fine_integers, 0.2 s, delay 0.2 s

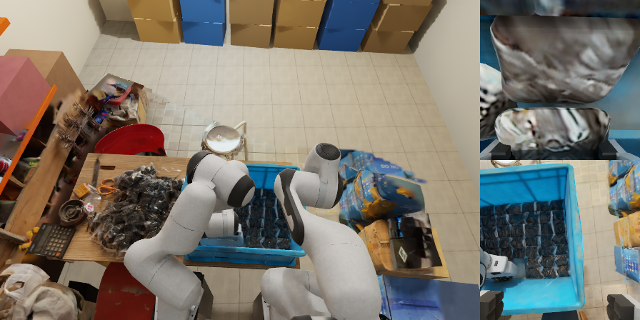R 323 -217 479, 0 2 -100, -5 -100 -2, 78. L 199 77 45, -58 -2 -81, 6 -100 -2, 57. Camera -123 -11 1382, 53 3 -85, 11 -99 3
32346,-21660,47948,-31188,769,74,7800,19927,7720,4515,29872,1058,-9623,5677

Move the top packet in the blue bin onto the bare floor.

32347,-21661,47948,-31189,769,74,7800,19471,7544,3566,29680,952,-9688,4990
